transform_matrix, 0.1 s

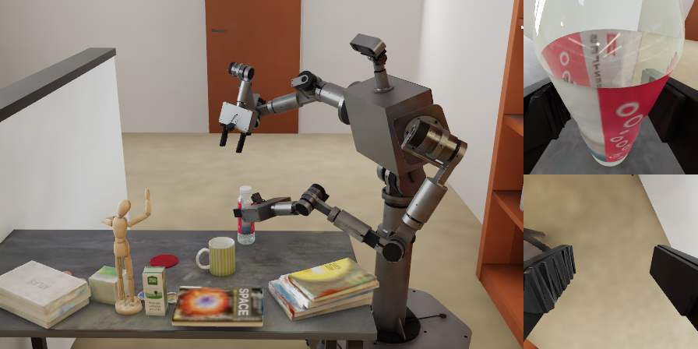R 356 -454 202, 27 1 -96, 57 -81 15, 72. L 440 -29 113, 33 -88 -34, -94 -35 1, 54. Camera 997 1678 894, -32 -88 -34, -94 34 0
right matrix: 0.774 0.573 0.270 0.356 0.592 -0.806 0.015 -0.454 0.226 0.149 -0.963 0.202; gripper: 0.072
left matrix: 0.126 -0.936 0.328 0.440 -0.316 -0.351 -0.881 -0.029 0.940 0.007 -0.340 0.113; gripper: 0.054

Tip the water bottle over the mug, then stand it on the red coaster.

right matrix: 0.774 0.573 0.269 0.354 0.592 -0.806 0.014 -0.454 0.224 0.149 -0.963 0.201
left matrix: 0.126 -0.937 0.327 0.440 -0.316 -0.350 -0.882 -0.029 0.940 0.008 -0.340 0.114; gripper: 0.046
